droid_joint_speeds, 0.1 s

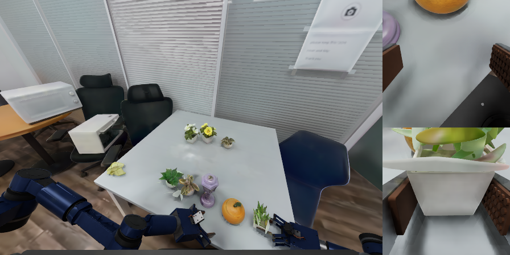R joints -79 21 -101 52 -57 -8, 246 -297 22, 48 82 -31, 86 -51 -1, 45. L joints 38 75 -115 -7 53 -62, 236 -69 52, 27 -65 -71, -92 -39 0, 74. Torso joints 30. Base. Camera 14 -1 668, 83 0 -55, 0 -100 0

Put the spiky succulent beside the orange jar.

[0.00, 0.00, 0.00, -0.05, 0.00, 0.00, 0.00, 0.00, 0.00, 0.00, 0.00, 0.00, 0.00, 0.01, 0.000, 0.000, 0.000, 0.00]
